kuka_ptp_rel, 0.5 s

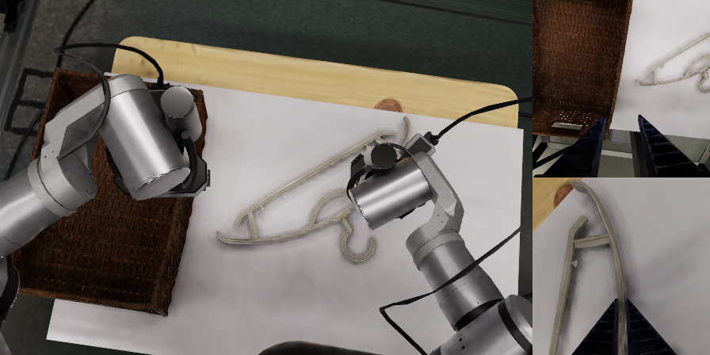R joints -51 -12 41 -44 -27 56 -17, 472 -109 21, 33 -3 -94, -56 -81 -17, 11. L joints -45 49 -29 -112 61 108 27, 353 206 257, 8 1 -100, 18 -98 1, 43. Camera 129 33 1219, 27 4 -96, 16 -99 0

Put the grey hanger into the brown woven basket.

R: PTP_REL {A1 4.05, A2 -5.43, A3 -1.73, A4 -27.92, A5 7.09, A6 22.47, A7 20.71}
R: GRIP(0.0)
L: PTP_REL {A1 -4.73, A2 -8.21, A3 -4.60, A4 3.75, A5 -3.75, A6 -1.98, A7 -38.42}
L: GRIP(41.6)
